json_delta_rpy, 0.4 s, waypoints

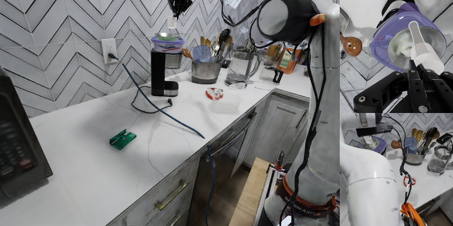R 686 -249 414, 36 -13 -92, 32 95 0, 6. Camera 150 513 458, 49 -69 -53, -80 -60 5

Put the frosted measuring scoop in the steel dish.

{"arm": {"position": {"x": 28.0, "y": -4.0, "z": -15.0}, "rotation": {"roll": 0.4, "pitch": -0.1, "yaw": 0.7}, "grip": 0.00}}
